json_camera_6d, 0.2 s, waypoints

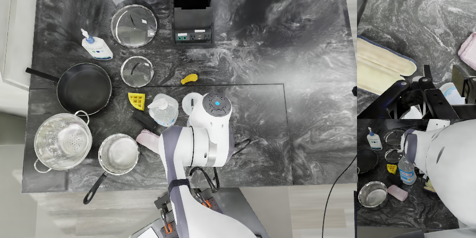R 50 75 773, -11 33 94, -98 12 -16, 28. Camera 957, 0 -13 -99
{"arm": {"position": [0.050, 0.075, 0.773], "rotation": [0.170, 0.937, -0.304, -0.979, 0.125, -0.162], "gripper": 0.028}}

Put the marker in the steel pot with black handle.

{"arm": {"position": [0.060, 0.032, 0.797], "rotation": [0.119, 0.939, -0.323, -0.980, 0.059, -0.188], "gripper": 0.028}}
